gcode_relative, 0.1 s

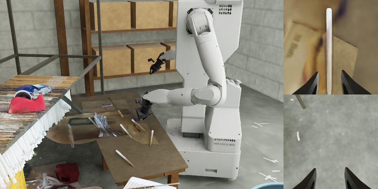R 363 -755 135, 52 -27 -81, -46 -89 0, 41. L 349 159 68, 28 -40 -87, -82 -58 0, 32. Base. Camera 121 1944 900, 12 -93 -34, -99 -12 0

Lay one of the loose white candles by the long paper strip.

T1 G91 G1 X0.0 Y0.0 Z0.0 A0.0 B0.0 C0.0 S42.1
T2 G91 G1 X-0.2 Y-3.8 Z-3.1 A-0.3 B0.2 C-0.1 S32.3
